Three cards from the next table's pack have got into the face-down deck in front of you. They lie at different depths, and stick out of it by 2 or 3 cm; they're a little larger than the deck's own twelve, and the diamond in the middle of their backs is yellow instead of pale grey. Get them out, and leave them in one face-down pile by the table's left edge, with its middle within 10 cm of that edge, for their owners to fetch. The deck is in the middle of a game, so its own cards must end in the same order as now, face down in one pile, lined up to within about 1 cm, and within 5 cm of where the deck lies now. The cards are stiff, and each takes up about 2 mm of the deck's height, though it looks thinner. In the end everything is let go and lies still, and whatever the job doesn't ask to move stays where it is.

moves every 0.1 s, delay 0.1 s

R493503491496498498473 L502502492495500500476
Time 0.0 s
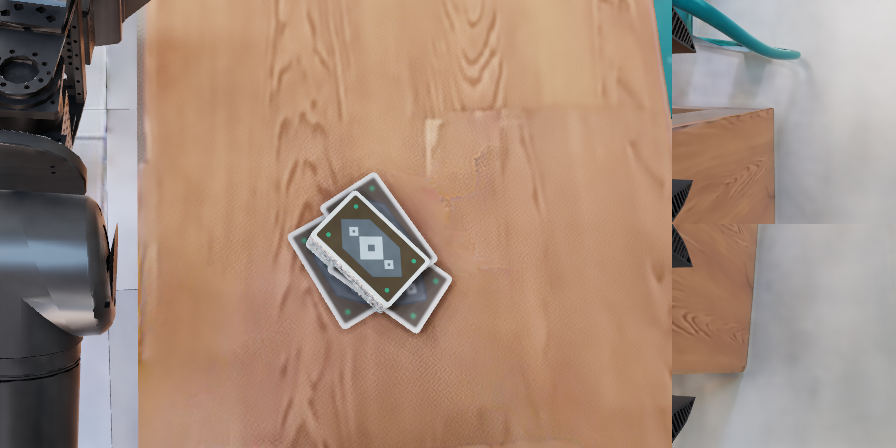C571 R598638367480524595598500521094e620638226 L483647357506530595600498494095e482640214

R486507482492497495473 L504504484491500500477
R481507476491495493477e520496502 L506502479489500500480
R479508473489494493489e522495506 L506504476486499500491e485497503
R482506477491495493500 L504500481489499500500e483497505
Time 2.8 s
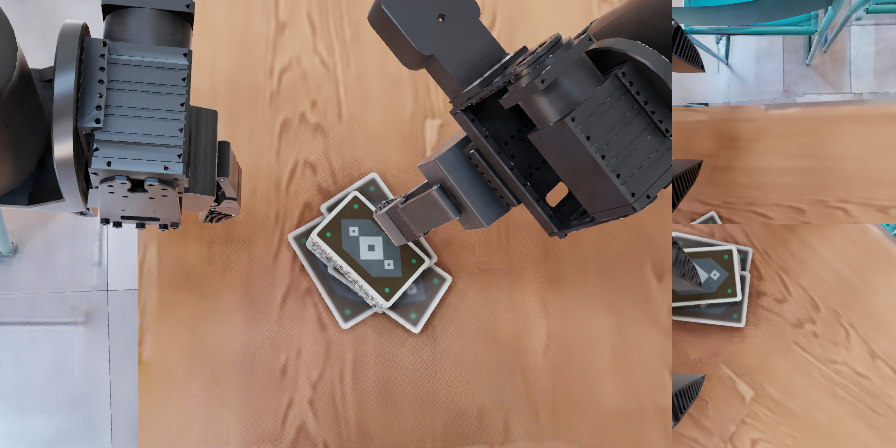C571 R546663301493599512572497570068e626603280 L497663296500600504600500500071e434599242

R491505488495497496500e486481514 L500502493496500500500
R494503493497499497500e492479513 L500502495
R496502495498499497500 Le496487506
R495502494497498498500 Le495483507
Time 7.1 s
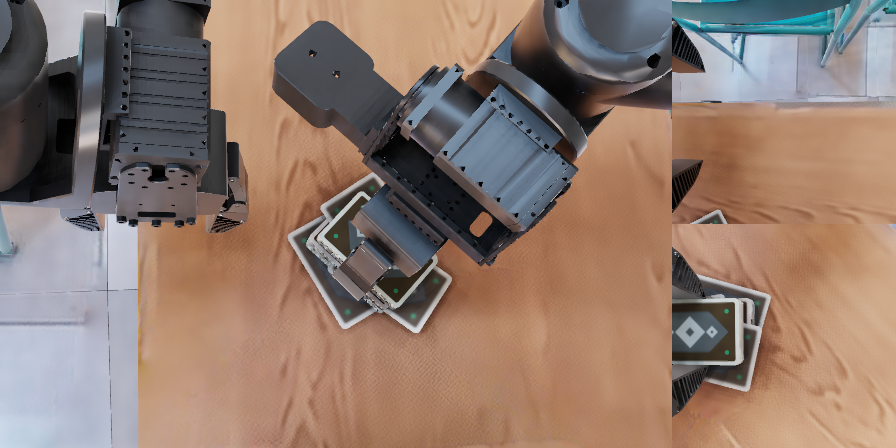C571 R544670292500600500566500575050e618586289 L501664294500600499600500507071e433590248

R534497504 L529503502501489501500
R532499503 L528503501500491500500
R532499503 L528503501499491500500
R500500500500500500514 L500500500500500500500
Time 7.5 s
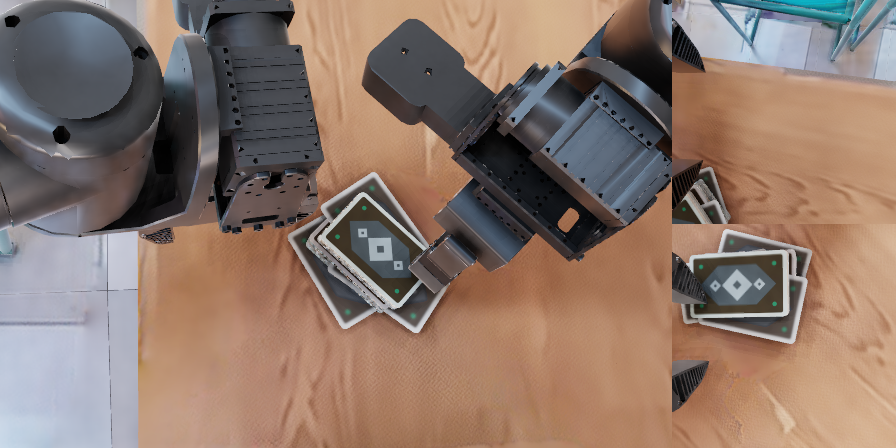C571 R556669293500600500566500575047e628584287 L511665295500600500598500521071e437592252

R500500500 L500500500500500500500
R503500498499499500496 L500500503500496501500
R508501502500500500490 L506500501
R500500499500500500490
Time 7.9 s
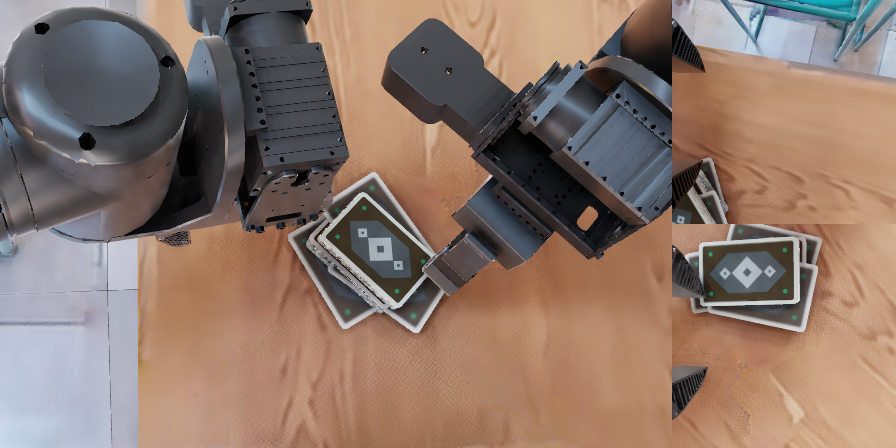C571 R558669293501600500566500575053e630584287 L512665295500600500597500523071e438593254

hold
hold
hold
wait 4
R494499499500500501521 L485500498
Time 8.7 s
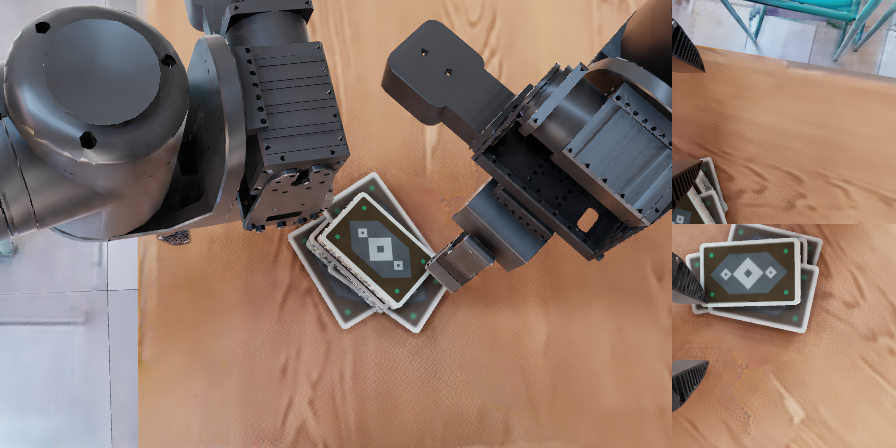C571 R558669293501600500566500575047e630584287 L512665295500600500597500523071e438593253

R487498498500499501521 L470500497
R485498498500499500516 L468500497
R480498499500500500507 L484499498e491485494
R478498499 L496499499e496486502
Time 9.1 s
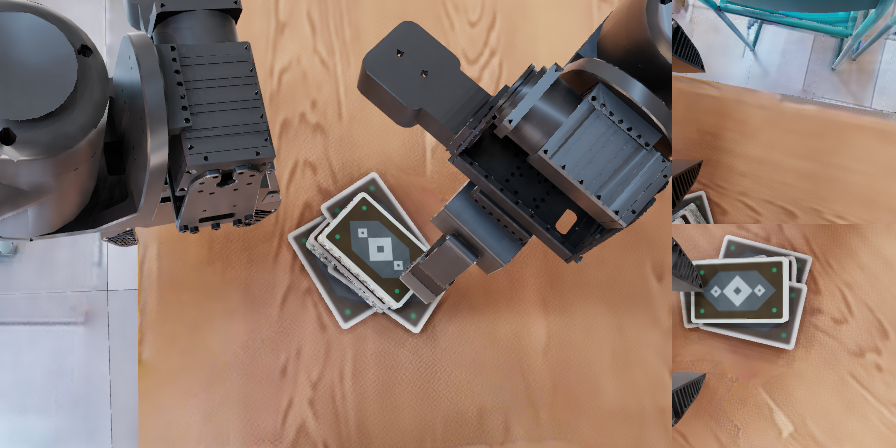C571 R553669292500600499565500576066e626584288 L503666294500600500597500523071e433590249

R479497498500499500500
R488498499
R491501500
R490503500
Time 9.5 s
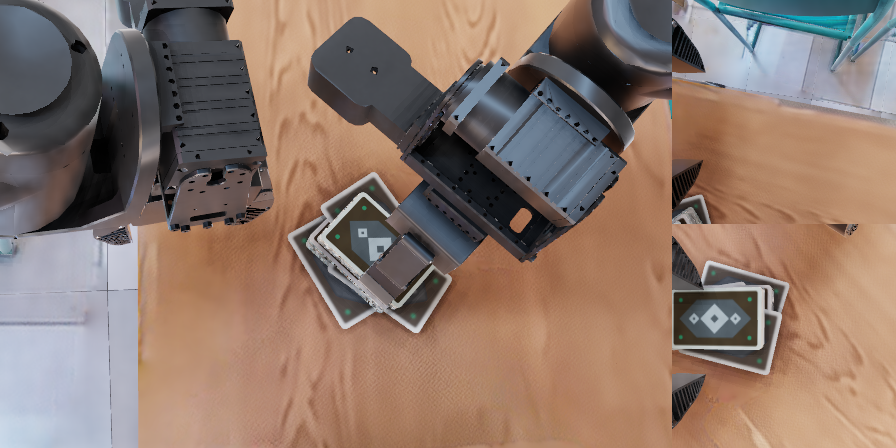C571 R545668292500600499565500576067e619585289 L502665294500600500597500523071e432586249

R490503499 Le499489505
R492503499500499500500 Le500488506
R495502499 L498499501
R498504499
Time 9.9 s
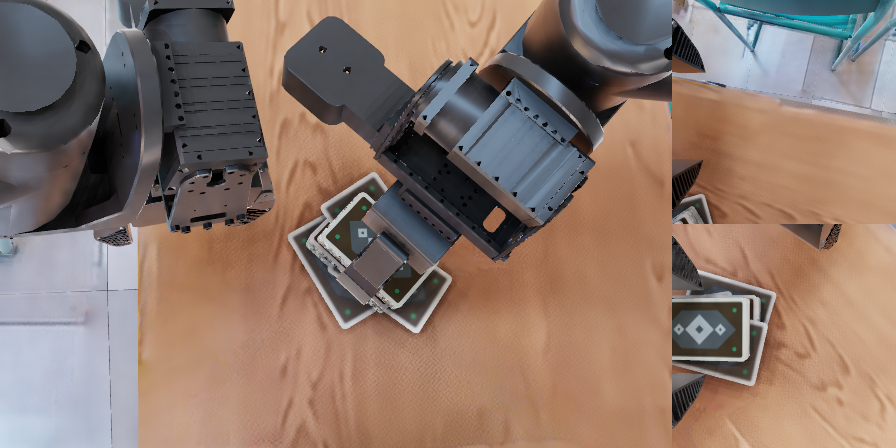C571 R542669292500600500564500577067e616585290 L502665294500600500597500523071e432584250

R501507500
R501509499
R501508499 Le500489505
R501504499 Le500490505
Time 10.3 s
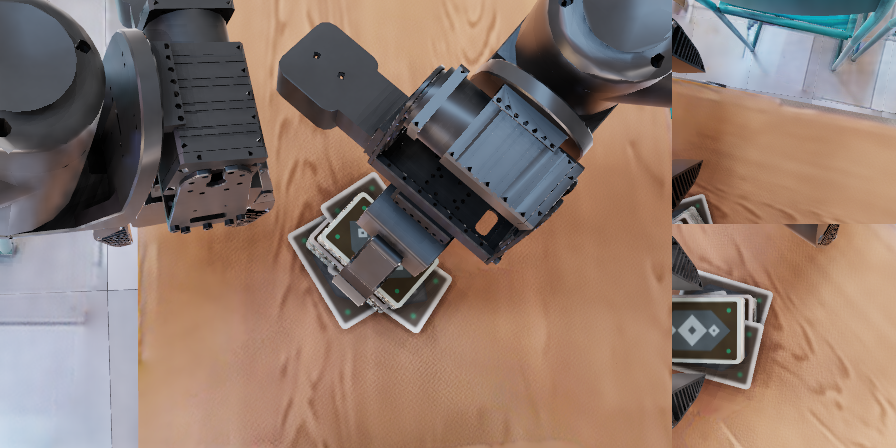C571 R542671292500600500564500577067e615586289 L502665294500600500597500523071e432584250

hold
hold
hold
hold
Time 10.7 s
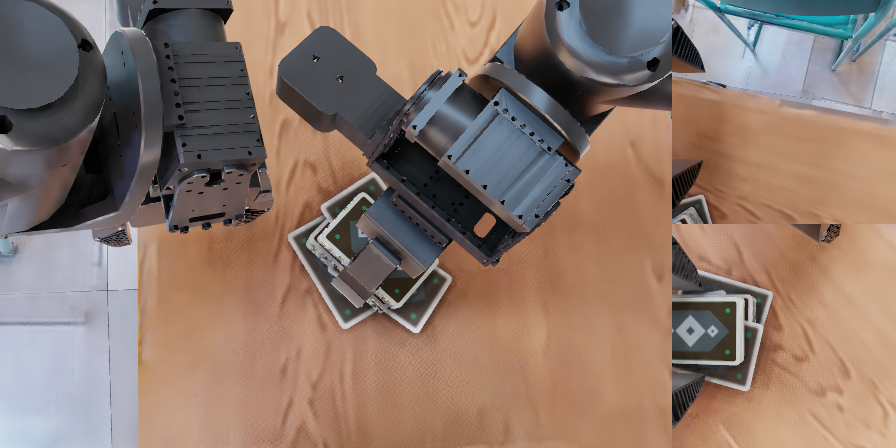C571 R542671292500600500564500577067e615587289 L502665294500600500597500523071e432582251

hold
hold
hold
hold
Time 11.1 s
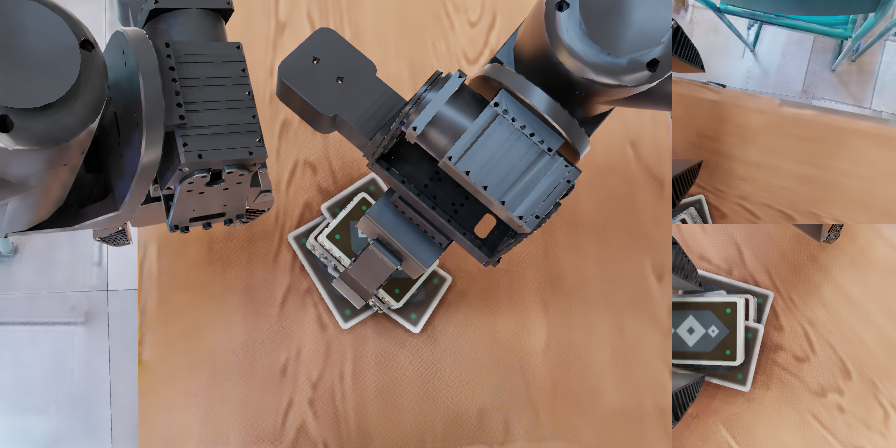C571 R542672292500600500564500577067e615587289 L502665294500600500597500523071e432581251

R499501500
hold
hold
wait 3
R499501500500500501479
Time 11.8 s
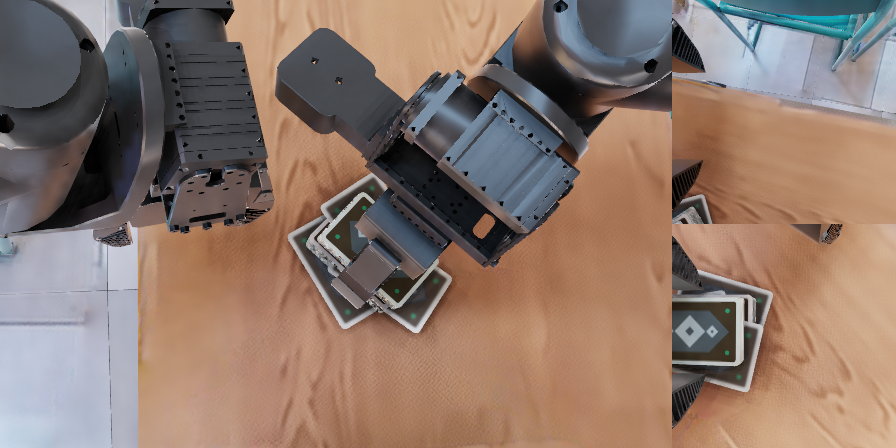C571 R542672292500600500564500577067e615587289 L502665294500600500597500523071e432581251

R500501500500500501479
R500500500500501500483
R500499501500501500493
R500500501500500500494
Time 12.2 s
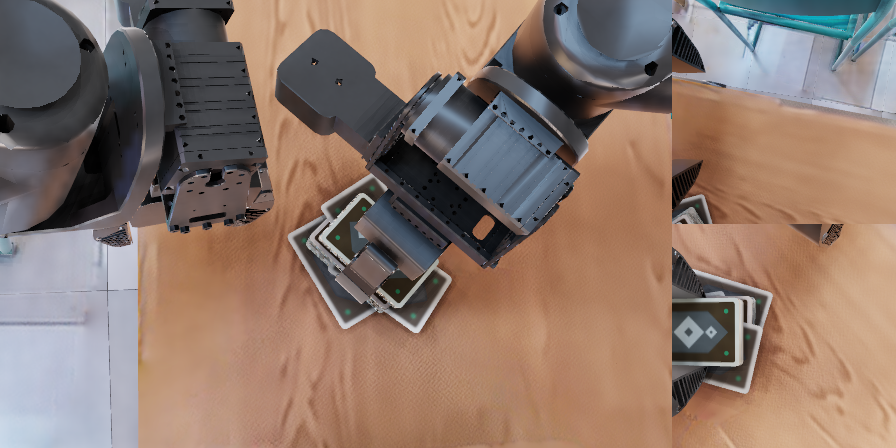C571 R541672292500600500564501577053e615587289 L502665294500600500597500523071e432581251

R500500500500500500494
R500500500501500500504
R500496500
R501493501
R515492503 L512501505500495500500
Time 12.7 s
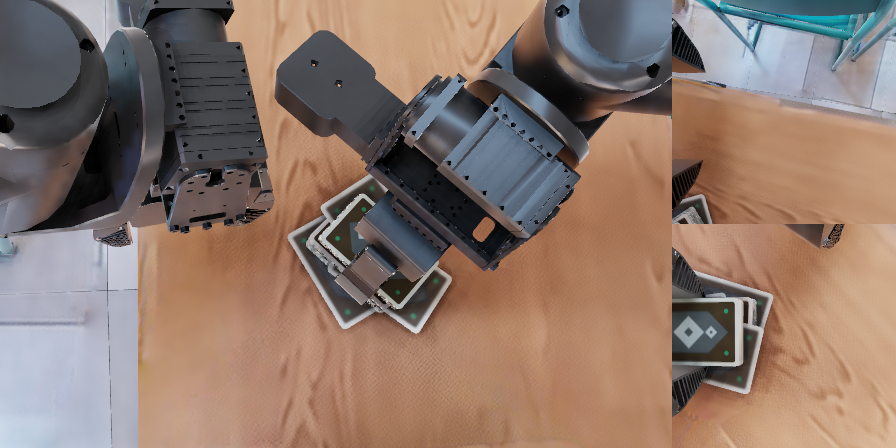C571 R541671291500600500564500577053e617587289 L502665294500600500597500523071e433582252

R529492504 L525502509500491500500
R536495504 L530503509500490500500
R535497504 L529503510500490500500e521503525
R535499504 L530504510500490500500e523502526
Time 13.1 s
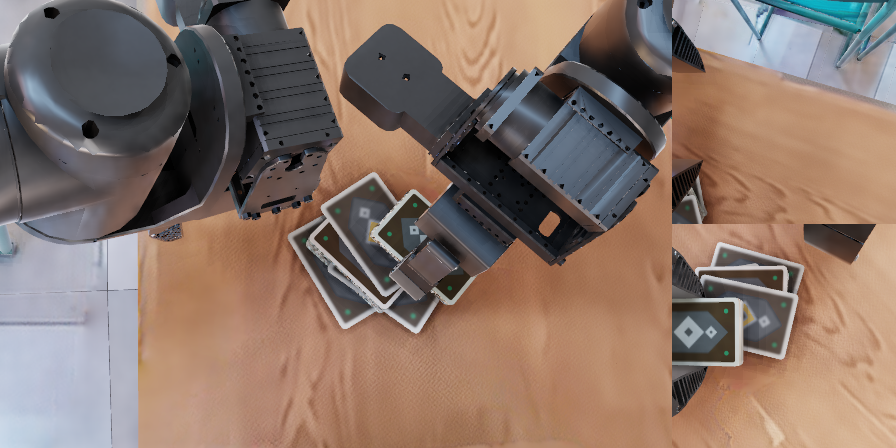C571 R555669292500600500564500577053e627585287 L514666297501600500593500537071e439584259

R523499503 L518502509500493501500
R523499502 L518503508500493501500
R528499502 L522504510500490501500
R529499503 L524503508500492500500
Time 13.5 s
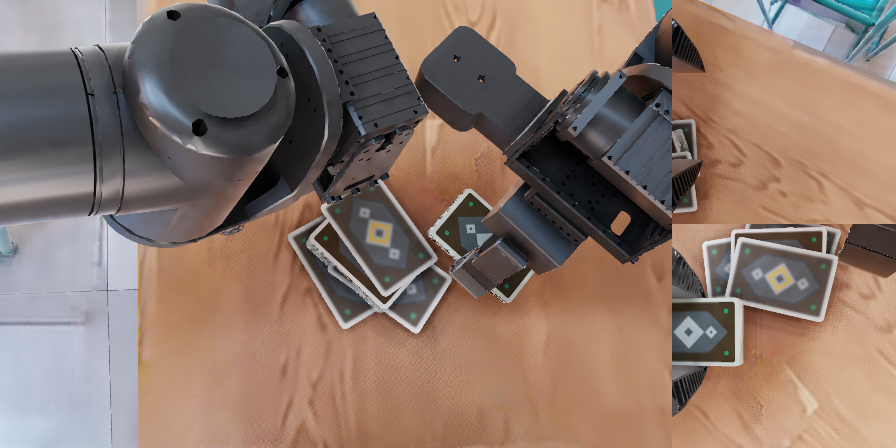C571 R567669294500600500564500577053e637583284 L523667301500600500588500548071e447586266

R522499501 L518502507500493500500e518500514
R514500501 L511502506500495500500e512496511
R512500501 L508501506500496501500
R511499500 L507501505500496501500
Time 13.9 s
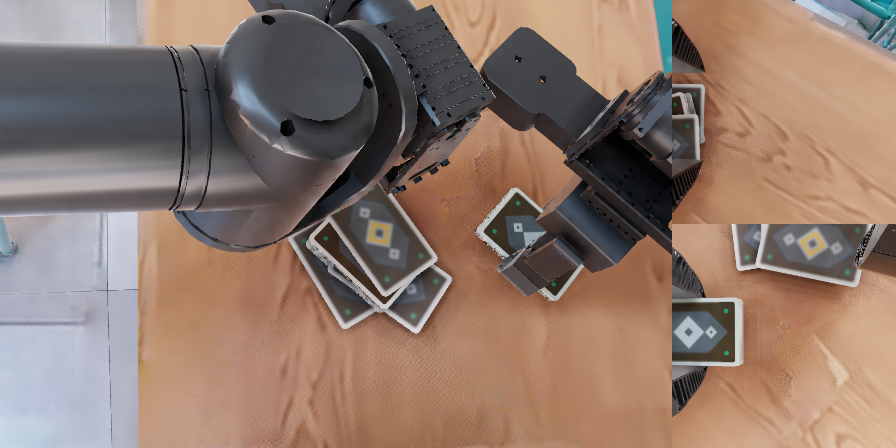C571 R574669294500600500564500577053e644583281 L530668303500600500583500555071e453587271

R511500501 L508501504500497500500
R508500500 L506501503500497500500
R507500500 L505501503
R507500500 L505501503500498500500
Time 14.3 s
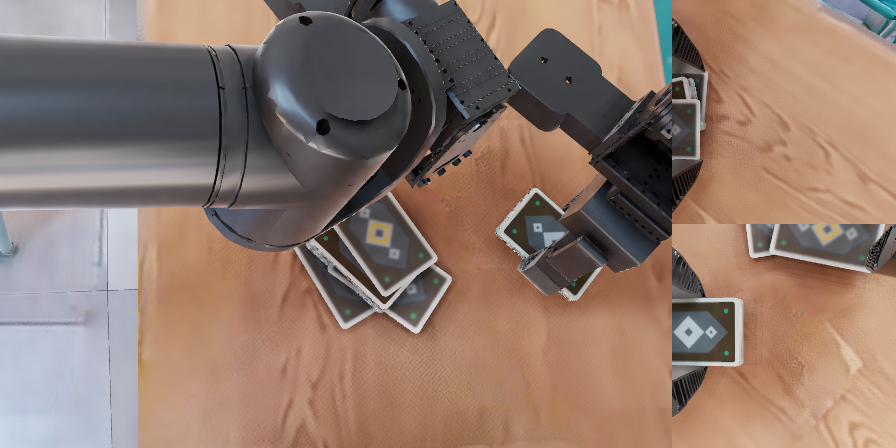C571 R577669294500600500564500577053e647582280 L532668304500600500582500558071e456587272

R508500501 L505501504500497500500
R507500501 L505501503499497500500e507498505
R504500500 L503501502e505497504
L500500503
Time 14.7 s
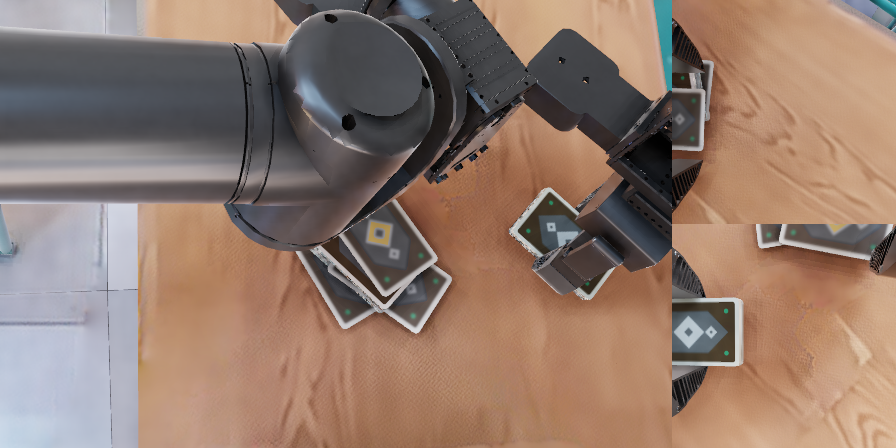C571 R580669294500600500564500577053e648582279 L535669304500600500580500560071e459588274

hold
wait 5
L507501493
L512502487500501500500
L512502485
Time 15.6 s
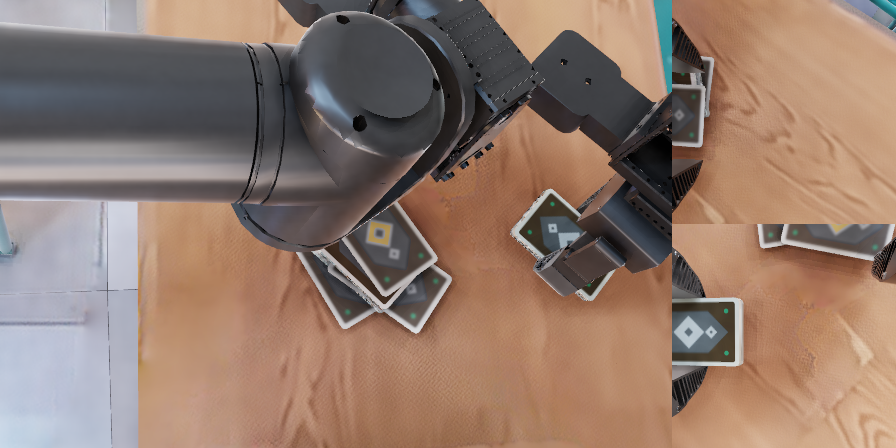C571 R580669294500600500564500577053e649582278 L537669303500600500579500561071e460588274

L509503488
L509503490500502500500
L508503490
L506503491
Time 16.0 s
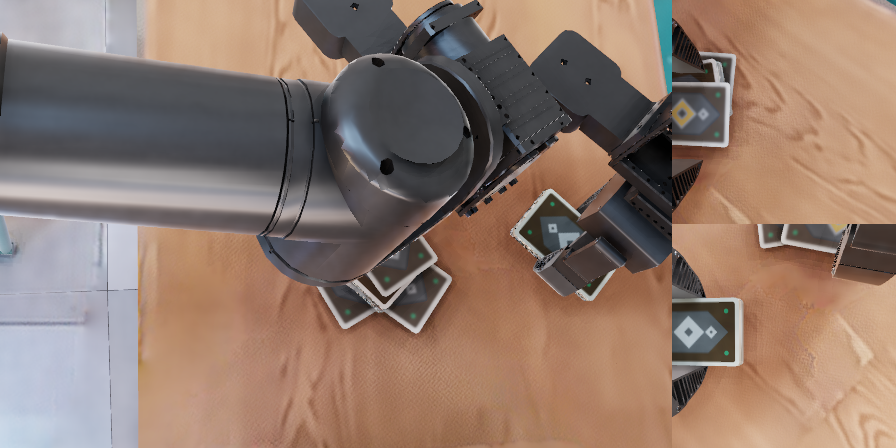C571 R580669294500600500564500577053e649582278 L540670299500600500580500559071e463589275

L506503492
L505502493
L503504496e503498503
L501506498e503498502
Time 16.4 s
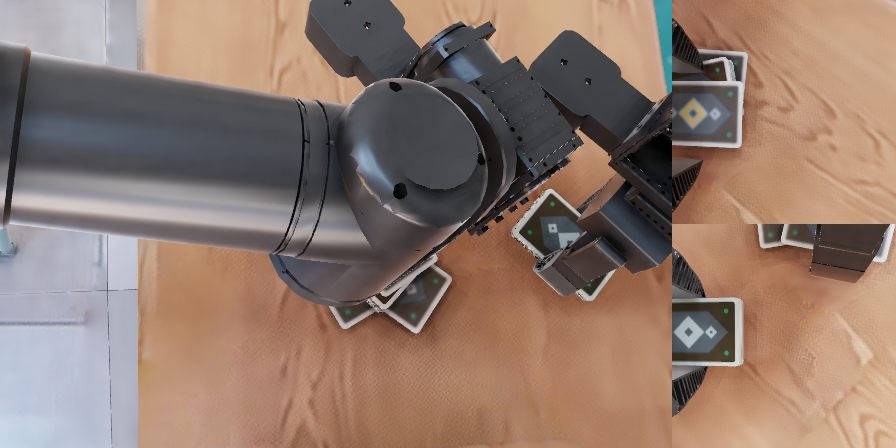C571 R580669294500600500564500577053e649582278 L542671297500600500581500559071e464590275

L500505500
L500503500
hold
hold
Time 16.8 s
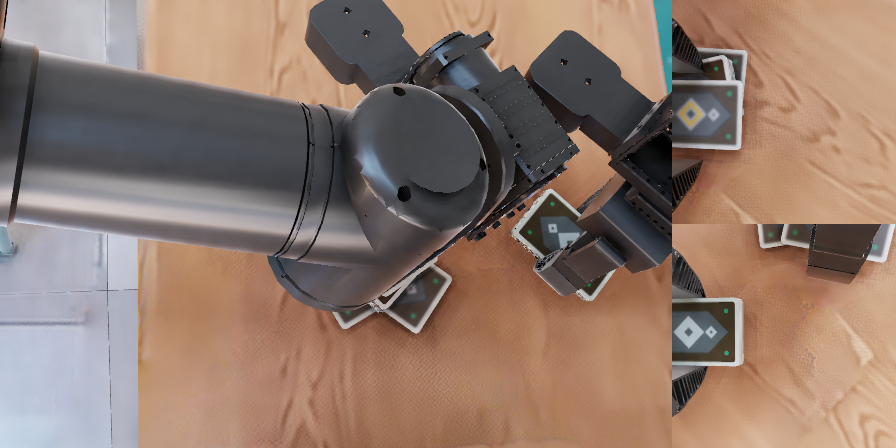C571 R580669294500600500564500577053e649582278 L542673297500600500581500559071e464590276

hold
hold
hold
L500499499
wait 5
L499499499
L498499499
hold
hold
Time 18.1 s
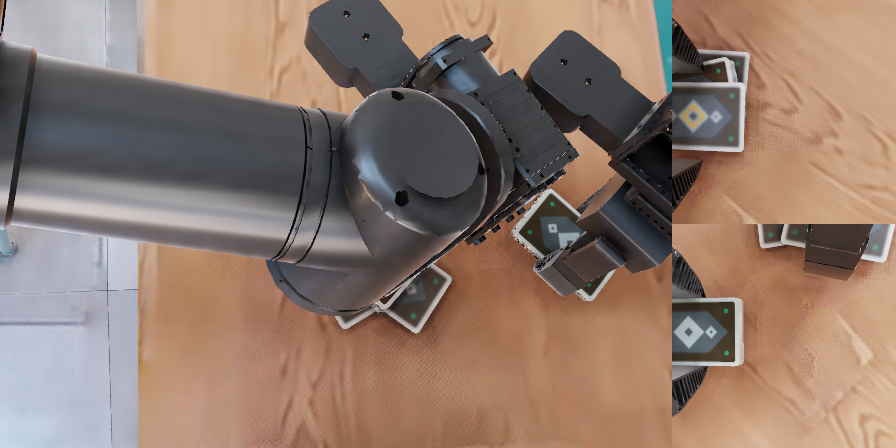C571 R580669294500600500564500577053e649582278 L542672296500600500581500559071e464590276

hold
hold
L500499500500500500479
L500499500500500500479
L500500500500500500483
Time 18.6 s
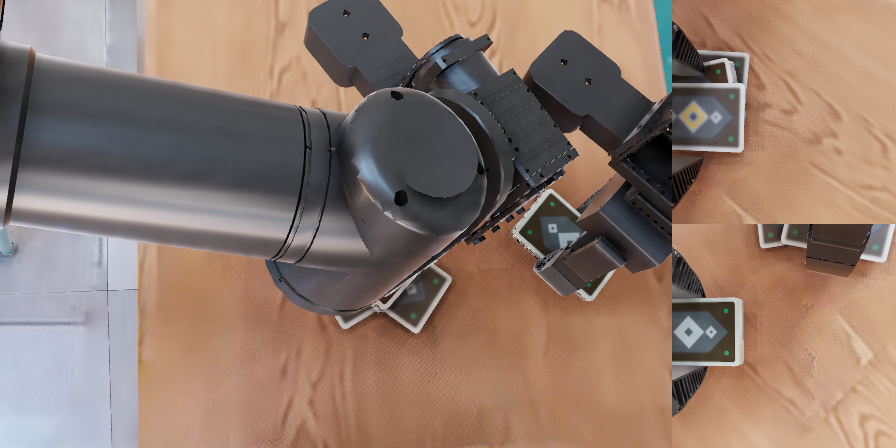C571 R580669294500600500564500577053e649582278 L542672296500600500581500559062e464590276

L500500500500500500493
hold
hold
hold
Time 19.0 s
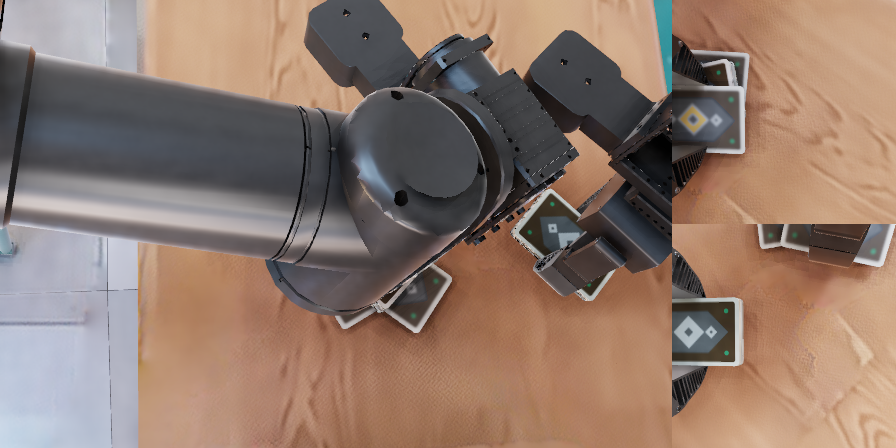C571 R580669294500600500564500577053e649582278 L542672296500600500581500559051e464589276

hold
L500495500
L500489500
L492489492500504500500
L483492484500507500500
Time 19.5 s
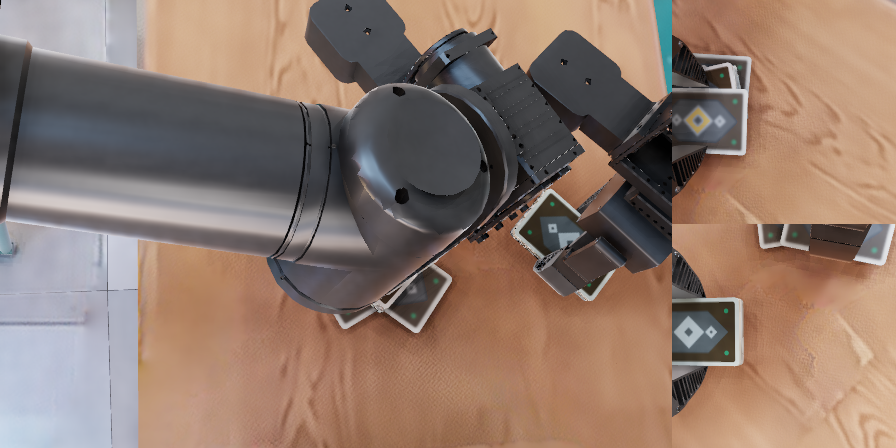C571 R580669294500600500564500577053e648582279 L541669295500600500582500557050e461588275

R492500499 L476499477500509500500
R483500498 L475503475500510500500
R480500497 L477505476500509500500
R475500498 L478505476500509500500
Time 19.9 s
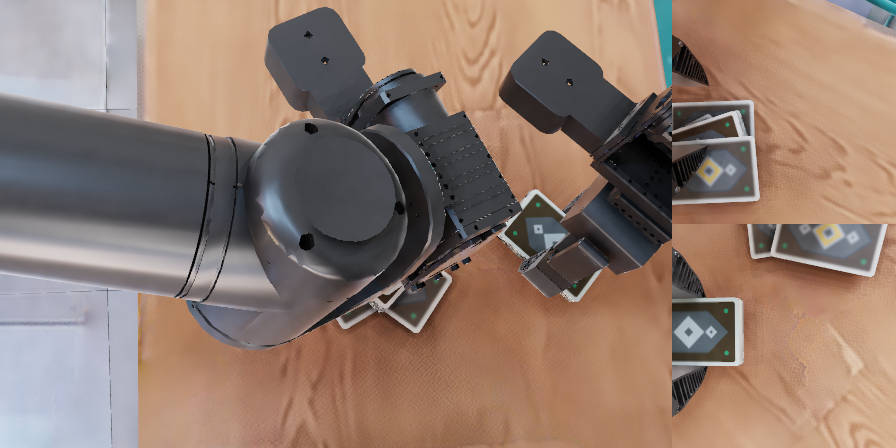C571 R575669294499600500564500577053e644583281 L530670286500600500589500546050e451585269

R469500498 L476505475499510500500
R469500497 L477504476499510500500e479486485
R470501498500501500500 L477504477500509500500e480485484
R467501498 L475504476500510500500
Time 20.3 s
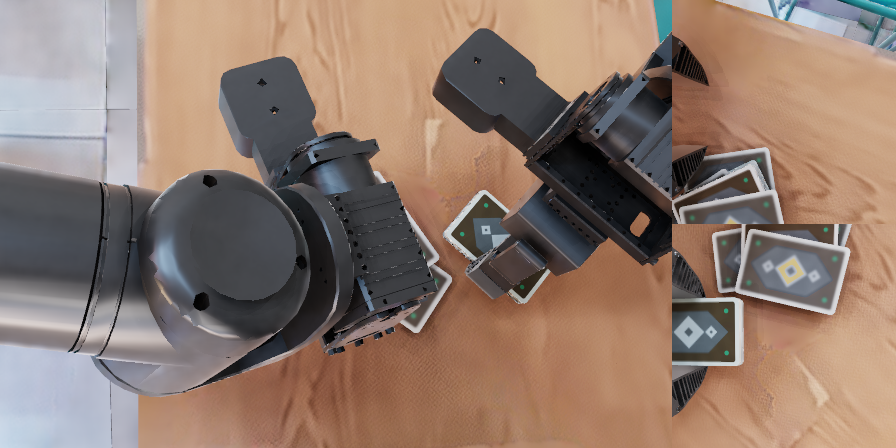C571 R563669293499600500564500576053e635584285 L520671277500600500594500533050e442581263

R469500497 L476504476500509500500
R470500497 L481505481500507500500
R471500498 L486506484499506500500
R474500498 L489506488499504500500
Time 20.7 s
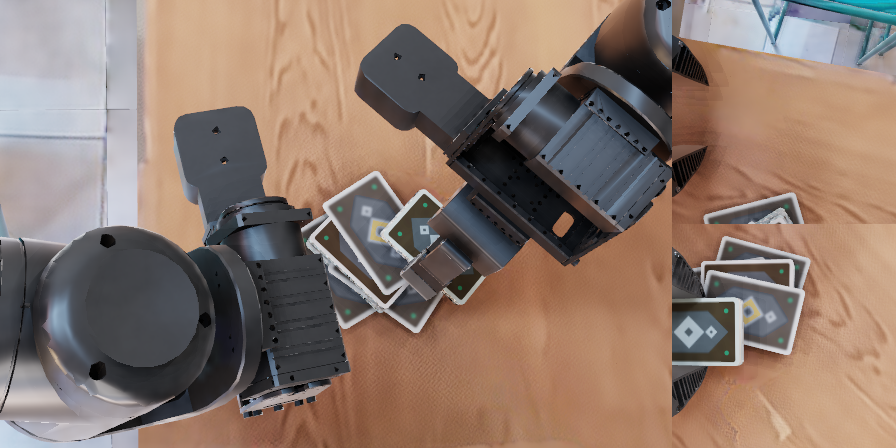C571 R552669292499600500565500576053e626585288 L512673270500600500597500523050e435579256

R481500499 L492504491500503500500
R485501499 L496505495
R487502500500501500500 L499505498
R489502499 L500506499
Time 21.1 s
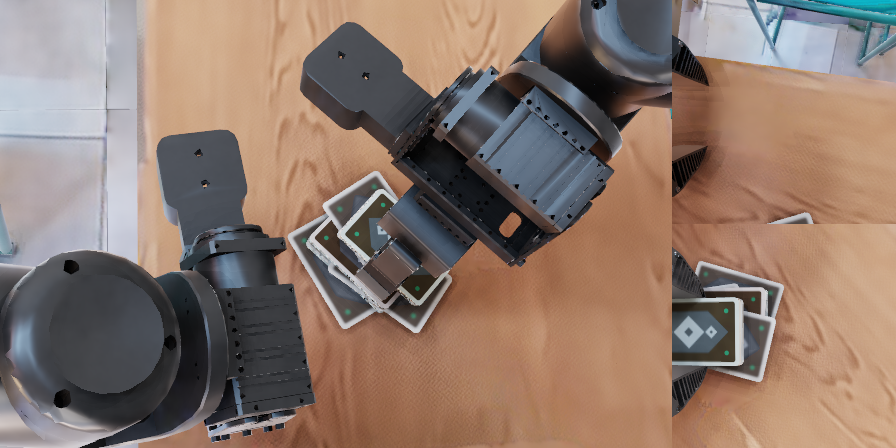C571 R544669292499600500565500576053e619586289 L509675268500600500598500520050e433578253

R491502499 L500505500
R492502498 L500505500
R492501498 L500504500e503498505
R495501498 L500503500e503497505
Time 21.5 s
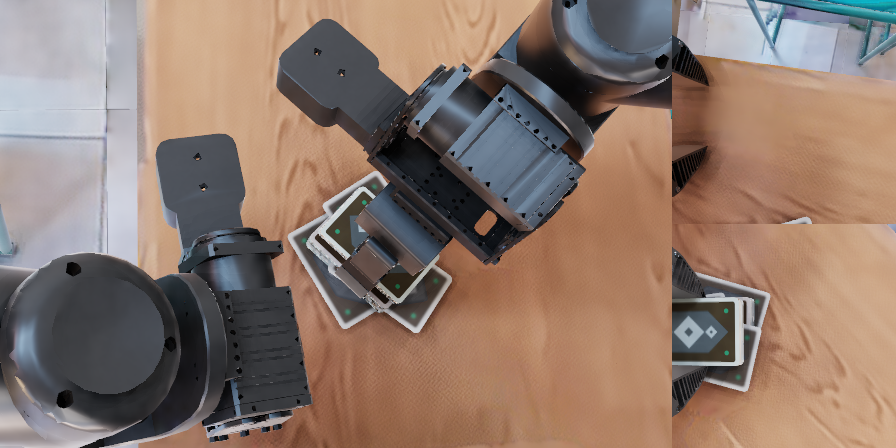C571 R540670292499600500565500576053e615586289 L509677267500600500598500520050e433579253

R498504499
R499507499
R499505499e497498501
R499502499
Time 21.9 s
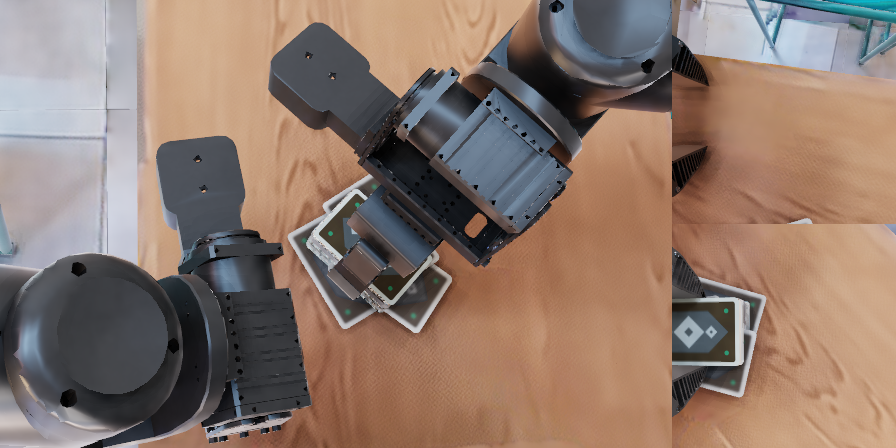C571 R540671292499600500565501576053e614587289 L509677267500600500598500520050e433578254

hold
hold
hold
hold
